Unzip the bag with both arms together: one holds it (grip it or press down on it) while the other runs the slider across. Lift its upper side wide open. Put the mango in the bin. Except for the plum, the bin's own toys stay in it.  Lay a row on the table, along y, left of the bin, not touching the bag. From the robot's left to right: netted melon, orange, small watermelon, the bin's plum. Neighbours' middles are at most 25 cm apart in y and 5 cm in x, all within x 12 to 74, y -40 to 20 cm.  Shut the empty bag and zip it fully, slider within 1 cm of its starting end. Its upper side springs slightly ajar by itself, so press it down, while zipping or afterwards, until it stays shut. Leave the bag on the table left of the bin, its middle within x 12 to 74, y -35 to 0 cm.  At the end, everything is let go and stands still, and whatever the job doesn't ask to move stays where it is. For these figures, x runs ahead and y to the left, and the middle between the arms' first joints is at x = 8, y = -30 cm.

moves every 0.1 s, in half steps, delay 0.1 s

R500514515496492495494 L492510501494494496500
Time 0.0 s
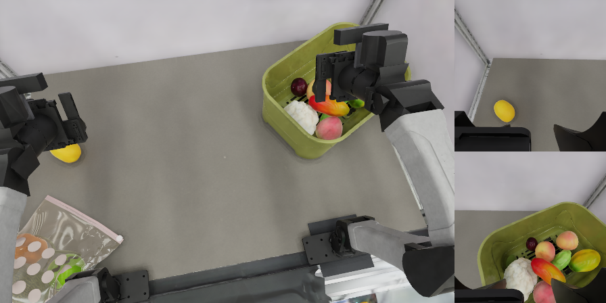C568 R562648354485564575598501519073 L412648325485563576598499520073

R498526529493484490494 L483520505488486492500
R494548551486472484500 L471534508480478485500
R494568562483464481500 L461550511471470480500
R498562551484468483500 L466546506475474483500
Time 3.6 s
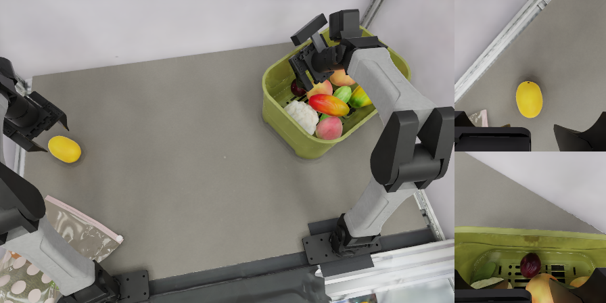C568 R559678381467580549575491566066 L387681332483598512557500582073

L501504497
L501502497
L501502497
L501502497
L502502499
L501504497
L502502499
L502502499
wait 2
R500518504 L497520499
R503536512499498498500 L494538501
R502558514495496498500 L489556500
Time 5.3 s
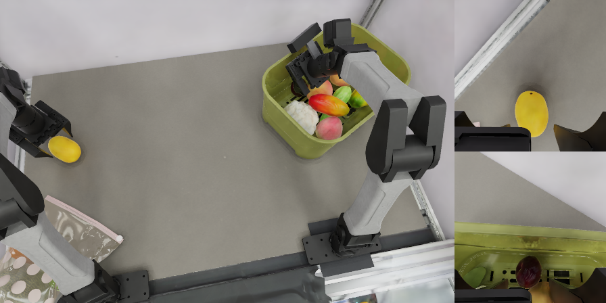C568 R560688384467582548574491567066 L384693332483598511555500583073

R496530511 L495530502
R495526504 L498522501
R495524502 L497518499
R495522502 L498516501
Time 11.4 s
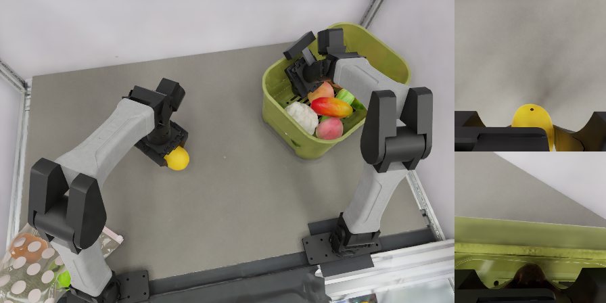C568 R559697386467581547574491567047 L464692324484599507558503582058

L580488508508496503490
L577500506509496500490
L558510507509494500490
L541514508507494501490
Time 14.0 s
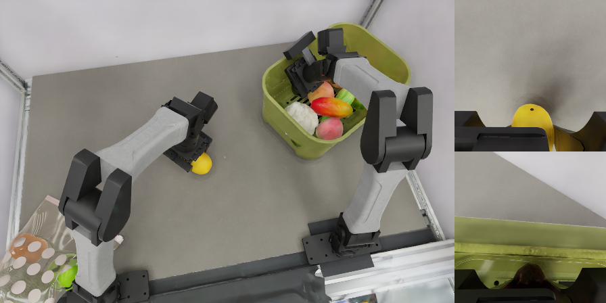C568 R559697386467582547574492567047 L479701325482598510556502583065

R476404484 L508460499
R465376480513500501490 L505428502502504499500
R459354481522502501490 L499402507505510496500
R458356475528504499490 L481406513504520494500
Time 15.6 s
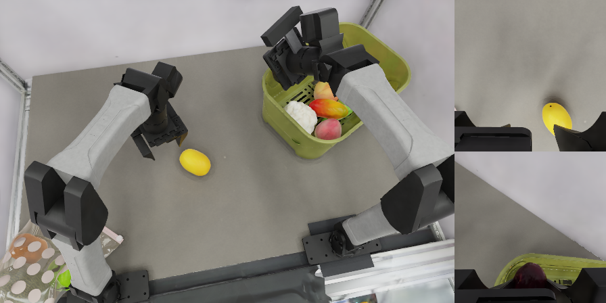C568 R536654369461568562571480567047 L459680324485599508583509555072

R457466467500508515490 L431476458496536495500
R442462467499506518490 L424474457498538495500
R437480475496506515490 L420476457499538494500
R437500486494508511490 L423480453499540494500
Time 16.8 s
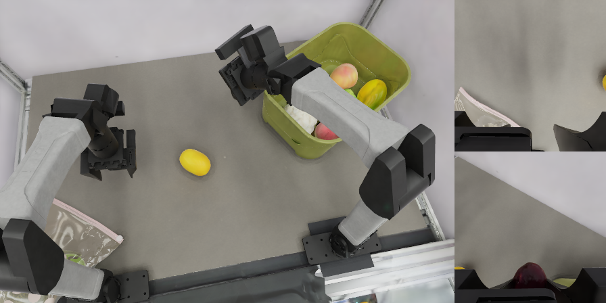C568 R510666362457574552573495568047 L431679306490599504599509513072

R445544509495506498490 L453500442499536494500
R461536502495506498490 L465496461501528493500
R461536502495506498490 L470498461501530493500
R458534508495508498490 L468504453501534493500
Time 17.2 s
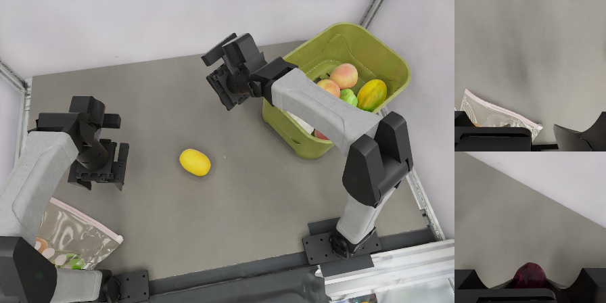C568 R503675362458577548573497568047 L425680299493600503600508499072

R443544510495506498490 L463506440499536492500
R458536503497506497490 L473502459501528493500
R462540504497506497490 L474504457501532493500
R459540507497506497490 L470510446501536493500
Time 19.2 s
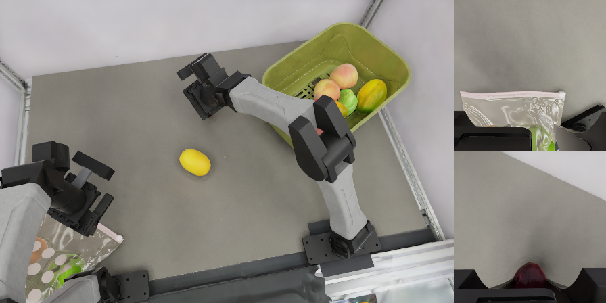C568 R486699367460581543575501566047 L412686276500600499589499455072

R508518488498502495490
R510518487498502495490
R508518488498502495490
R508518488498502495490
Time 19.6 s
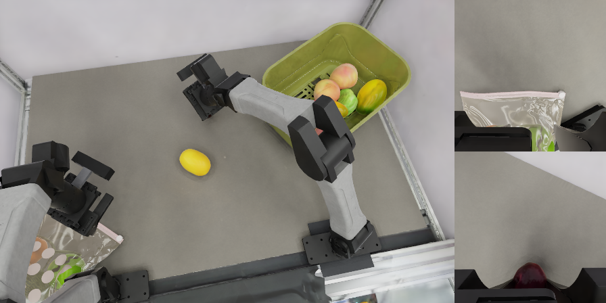C568 R486699366460581543575501566047 L412686276501600500589499455072

R506510493
R505506496
R504502498
hold
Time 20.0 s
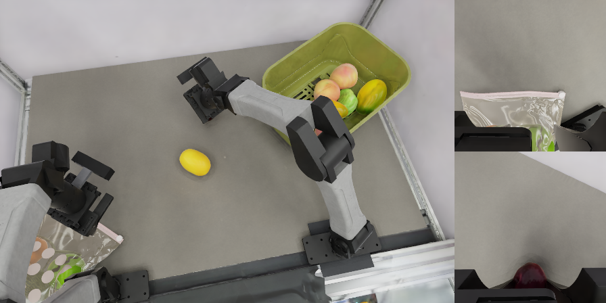C568 R487701365462582542575500566047 L412686276501600500589499455072

hold
hold
R500498500500500500528 L525514502500500500464
R500496500500500500528 L550528504502500499464
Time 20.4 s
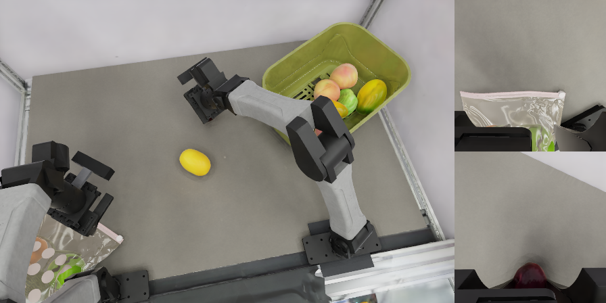C568 R487701365463582543575500566047 L412686276501600499589499455057

R504488494500500500526 L570538506502498499478
R509478490500500500506 L580538508504494498500
R511470486 L584538507504492498500
R509464490 L563528505501490497500
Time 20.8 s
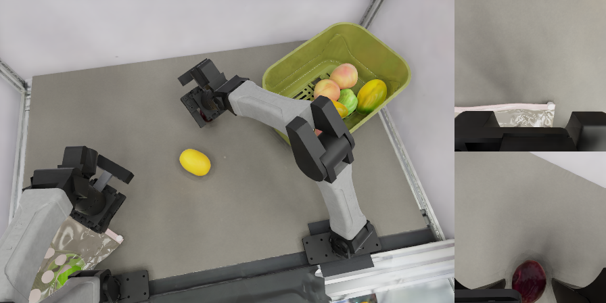C568 R488703364464584541575500566075 L422692277500600501588500452037

R507430482504498505500 L553534501501490497500
R509400472507498506500 L547548503501492497500
R504390474508498508500 L542548497497494499500
R496396460508492508500 L527544492495494498500
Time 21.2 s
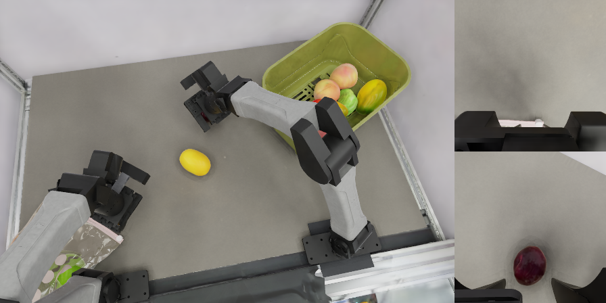C568 R491700359467586538575500566074 L430698279501600505589501454036

R494418441503488503500 L515540495
R493432424500486500500 L510540498
R493444444501488502500 L508530494
R494444446501488502500 L508516494
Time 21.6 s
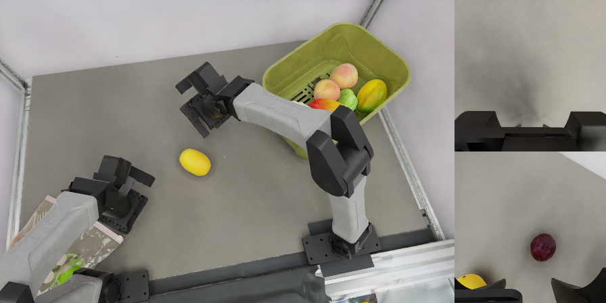C568 R490691348466588534570500571074 L432705278502600505590500457036

R498442440500488500500 L508508499
R497440425497486499500 L509506500
R492442442501488502500 L509506500
R493442444502488504500 L505506498
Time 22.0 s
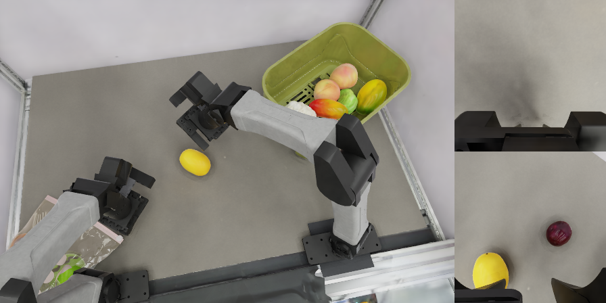C568 R490687337468590528565499576074 L432705278502600504590500457036

R497444443499490503500 L503506492
R496444436498488501500 L500504491498502501500
R494446441501490502500 L499502492
R492450466503494507500
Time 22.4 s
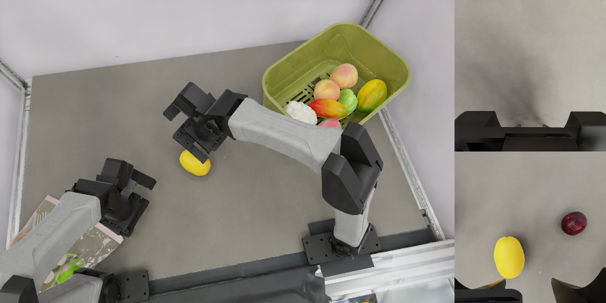C568 R490685326471593522559499581074 L432706276502600502590499457036

R488464483504496509500 L498500495498502501500
R489474490503498507500 L498498495
R487484486502496505500 L497498493
R486488484502496505500 L497498493499502503500
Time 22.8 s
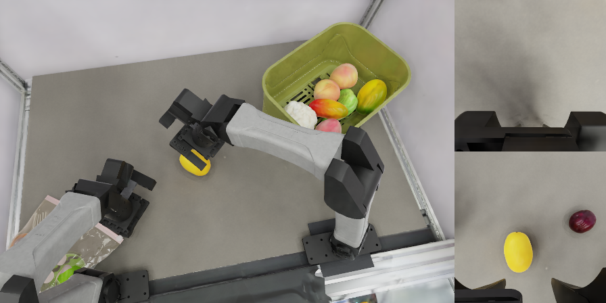C568 R489684323470593521558500582074 L432706276502600502590499457036

R488492488502496505500 L495498493
R490496491 L496496495
R493492494 L496496495
R495488498 L494496492499502503500
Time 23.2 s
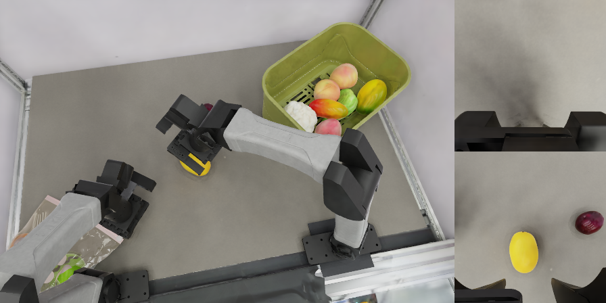C568 R487685321469593521556500583074 L432706275502600501590499457036

R496486500 L490496487497502503500
R496486502 L490496487
R496486502 L492496492
R496486502 L495496498
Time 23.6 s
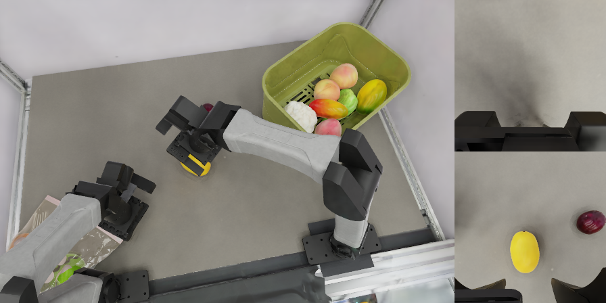C568 R487685321469593521556500583074 L432706274501600499590499457036

R498486501 L495496498
R498486501 L493496499
R498486501 L493496499
R498486501 L496496500
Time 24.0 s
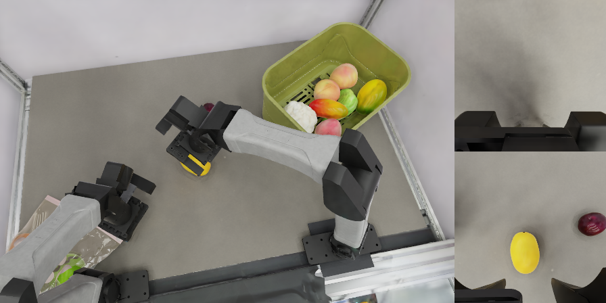C568 R487685321469593521556500583074 L432706273501600500590499456036

R498488501 L497498499
R498492501
hold
hold
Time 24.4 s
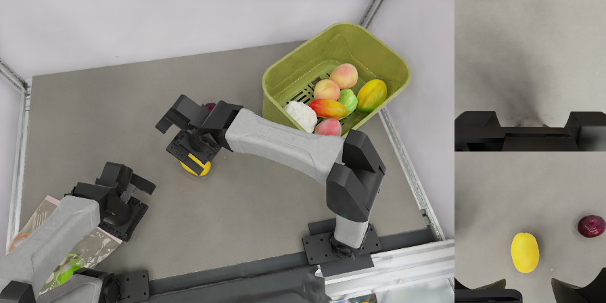C568 R487683321468592522556500583074 L432706273501600500590499456036

hold
hold
hold
hold
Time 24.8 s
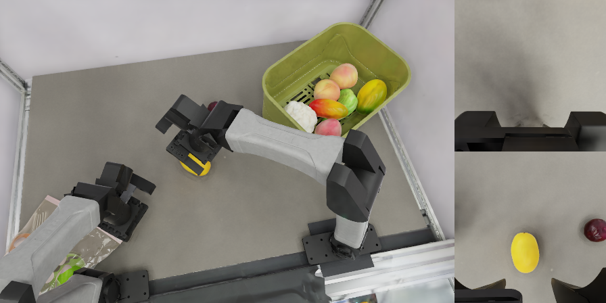C568 R487683321468592522556500583074 L431706273501600500590499455036

hold
R490516502 L497500499498498501464
R480534504 L497500499498500501464
R472556506 L501500502500500500479
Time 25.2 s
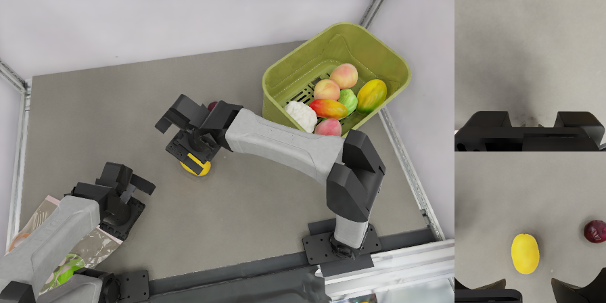C568 R485683322465591523556501583074 L431706273500600500589500455012

R477578503496500491500 L501502502499500498488
R487582501494500487500 L501502502499500498488
R493578503494500487500 L501502502500500500488
R493566505496500491500
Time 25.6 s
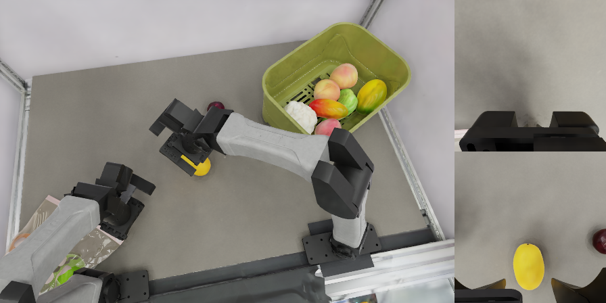C568 R481689323465591523556500583074 L431706273500600500589500455012

R495564504496502491500
R501560502493500490500
R503558501493500490500
R503554501496500491500
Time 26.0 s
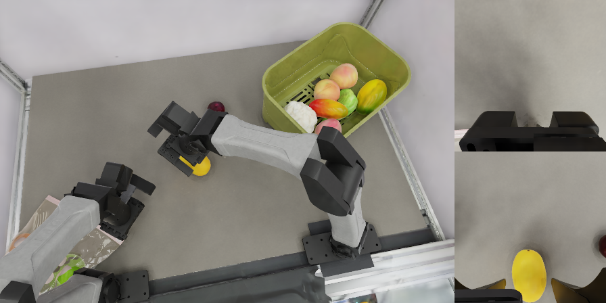C568 R479693324465591523556500583074 L431706273500600500589500455012

R501552502496500491500
R503554501494500492500
R504558500493500490500
R503556501494500492500
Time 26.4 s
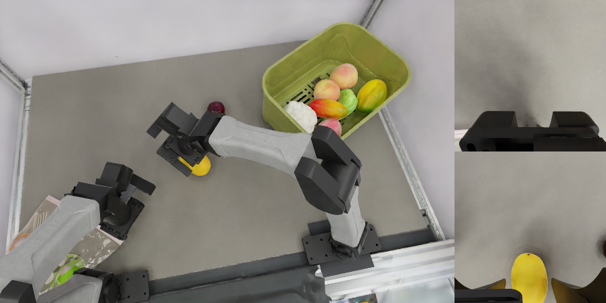C568 R477696325464590524556500583074 L431706273500600499589500455012

R506550499494500492500
R508544499494500492500
R512542497493500490500
R512542497493500490500
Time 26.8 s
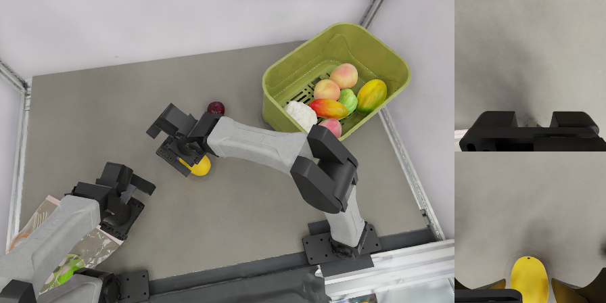C568 R477697325464590524556500583074 L431706273500600499589500455012

R512542497493500490500
R512542497493500490500
R510534498496500491500
R506518499
R504506500
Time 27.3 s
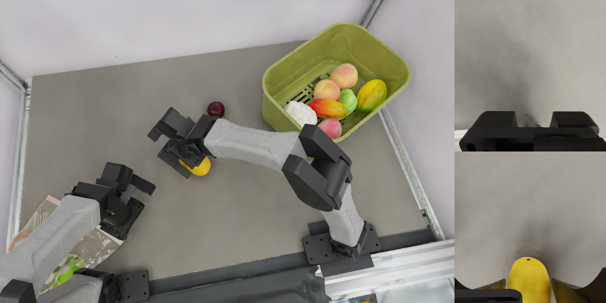C568 R478702325468592522556500583074 L431706273500600499589499455012

hold
hold
R503500501500500500460
R502500499500500500460
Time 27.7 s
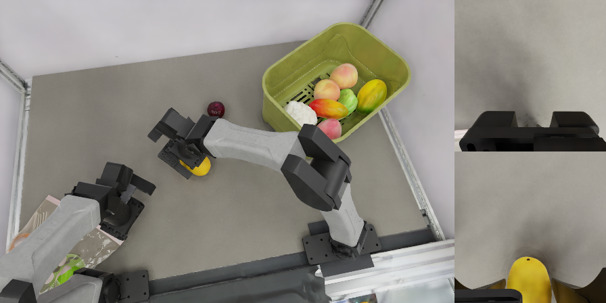C568 R478702325468592522556500583068 L431706273500600499589499455012

R502500499500500500460
R502500499500500500460
R502500499500500500460
R502500499500500500460
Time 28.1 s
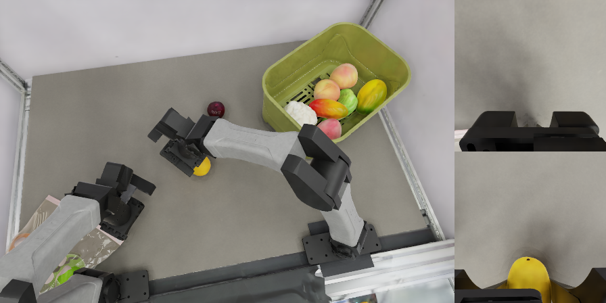C568 R478702324468592521556500583058 L431706273500600499589499455012

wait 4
R498478501
R498458501
R508422509
R512390521506500508490
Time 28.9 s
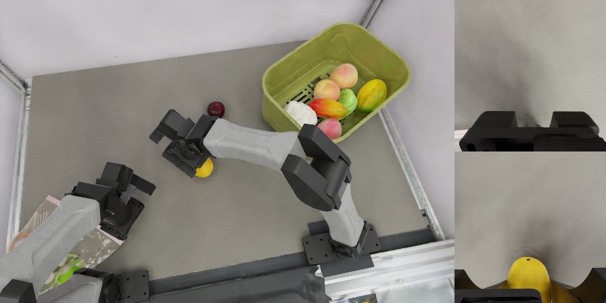C568 R482702322474595518556499583058 L431706273500600499589499455012

R529368542511500519490
R549352566517502528490
R572352573517502528490
R593374562512498521490
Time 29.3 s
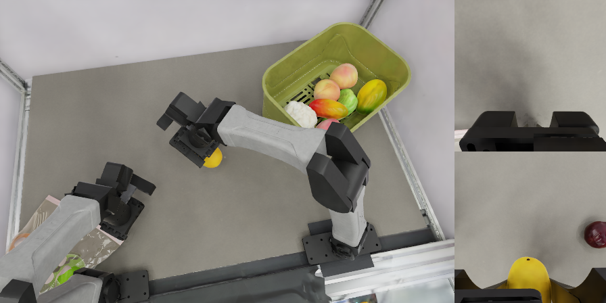C568 R488687329470593523558499581058 L431706273500600499589499455012

R598396549509494516490
R596406545508492514490
R595404548509492516490
R594400550513492519490
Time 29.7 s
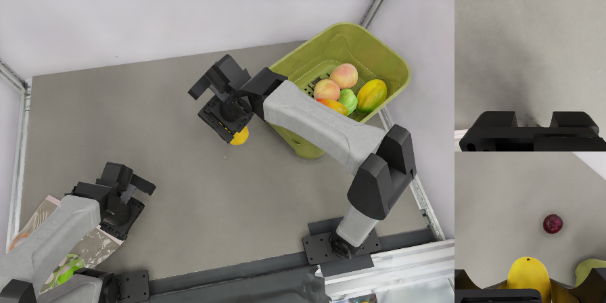C568 R506673338466590527561500579058 L431706273500600499589499455012

R582406547514492518490
R566412541517492519490
R554414539517492519490
R533422529516492517490
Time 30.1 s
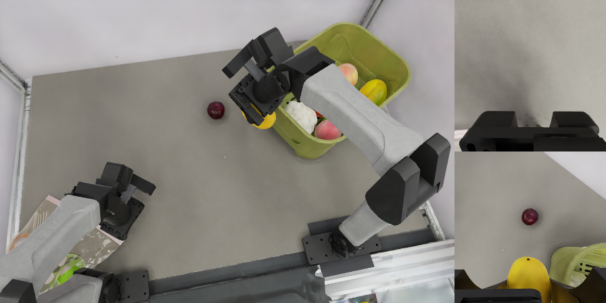C568 R522665345463588529563501578058 L431706273500600499589499455012

R535424535521494517490
R542428541523496518490
R560428552525500517490
R548436544524500514490
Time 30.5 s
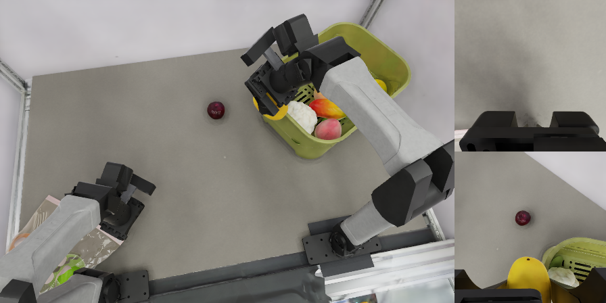C568 R529660350457585531563503578058 L431706273500600499589500455012

R548458549521502508490
R545476552518502507490
R553488560514504507490
R539494544509502505490
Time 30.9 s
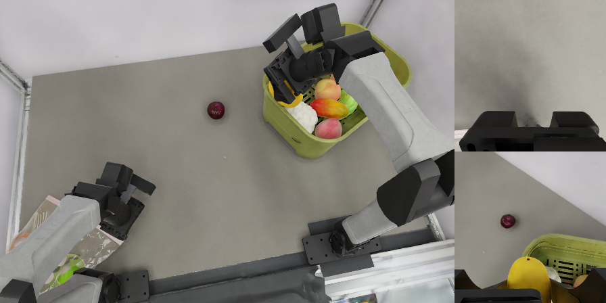C568 R539658358457581539567499575058 L431706273500600499589500455012

R532516543503502501490
R528530549500502500490
R538542556499506498490
R531530545
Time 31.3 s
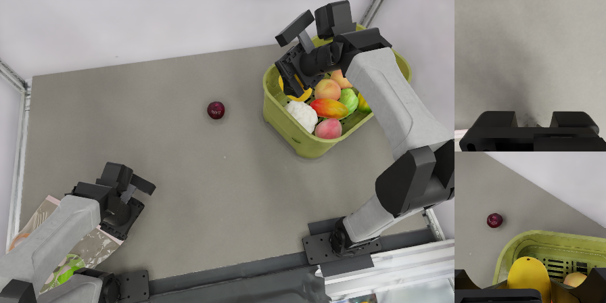C568 R546664365460582540570499571058 L431706273500600499589500455012

R530530544499504498490
R532536547496504495490
R537548558495508493490
R530528552500506496490
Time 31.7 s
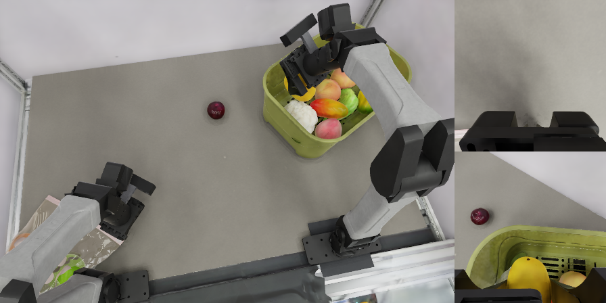C568 R550672369463585537572502569058 L431706273500600499589500455012

R530520554505506496490
R533522560507506495490
R535532563506508493490
R530542552504506494490
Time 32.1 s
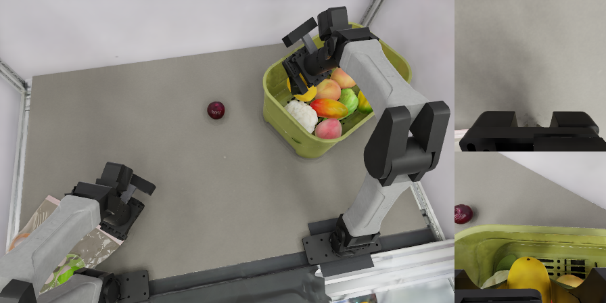C568 R554680375466587534575503566058 L431706273500600499589500455012

R521538543507504495490
R515530535507502497490
R513530520
R512538508
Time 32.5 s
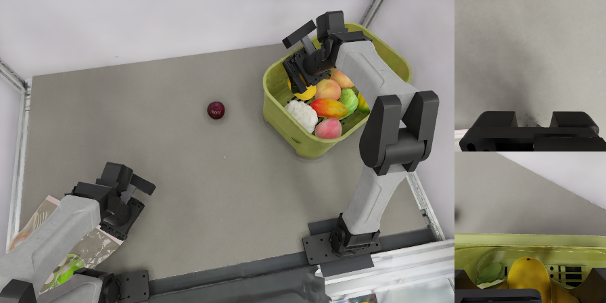C568 R557687380468587537576500565058 L431706273500600499590500455012

R511538506
R511530506
R510524507
R510520507
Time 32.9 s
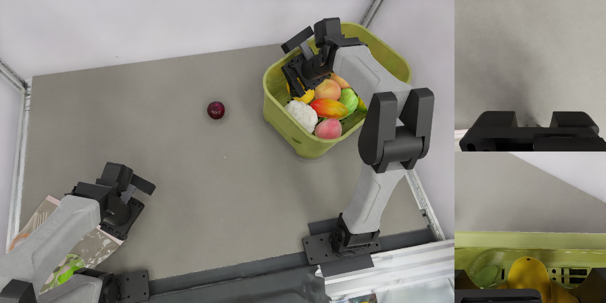C568 R557692380468588536576501565058 L431706273500600499590500455012

R510522507
R510524507
R510522507
R510516507
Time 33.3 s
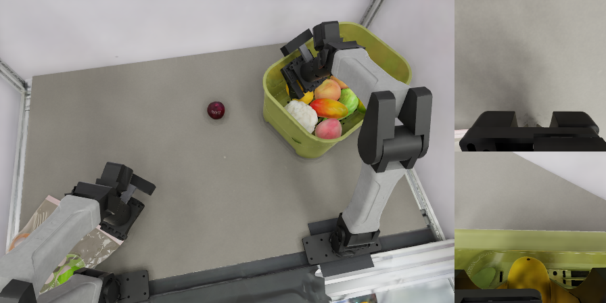C568 R557695380468587537576501565058 L431706273500600499590500455012

R510508507
R510506507
R510506507
R510506507
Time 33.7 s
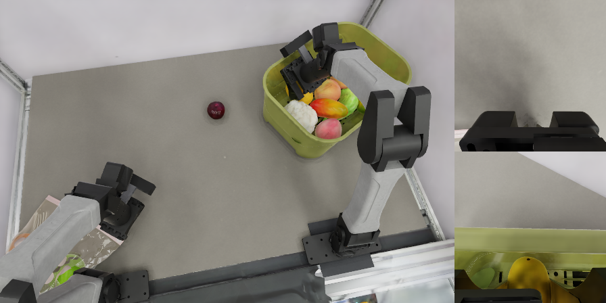C568 R557695380468588536576501565058 L431706273500600499590500455012

R509504505
R506502504
R502500504
R502500504
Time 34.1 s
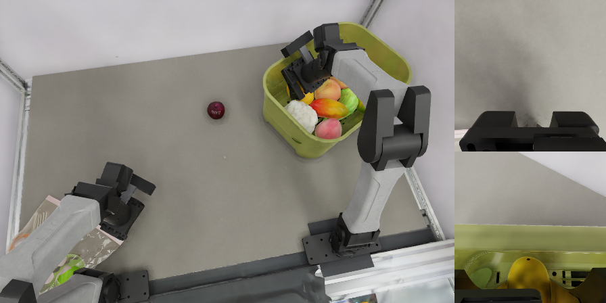C568 R558696381469588536576500565058 L431706273500600499590500455012

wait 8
R499496503
R499498503
R499498503
R499496503
R499496503
R499496503
R499496503
R499496503
R499496503500500500515 L510498517
R499494503500500500515 L518498536500504500490
R499484503500500500514 L529498561500506500490
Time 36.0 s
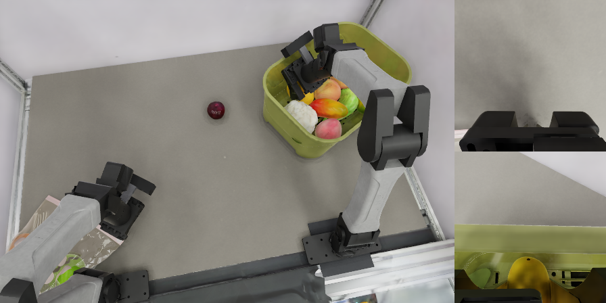C568 R558696382470588537576499564072 L431706274499600497590500456012

R498476496 L539496583504510498490
R498478496 L535496574505508498490
R497460499 L538496575505510496490
R497442499 L542496575503510497490
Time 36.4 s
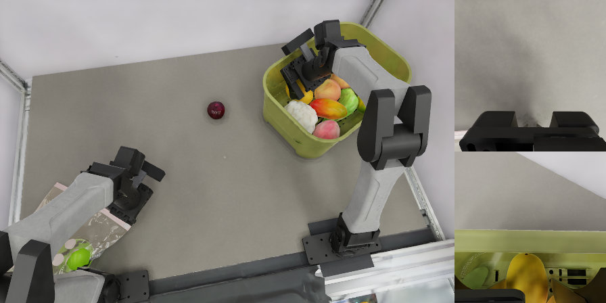C568 R558694381470589536577500564072 L435706283499600498588500452012

R498444501 L537496565503510497490
R491428495513494501500 L539496564503510497490
R487414480517488499500 L542496565501510497490
R483408477517486499500 L539496559501510497490
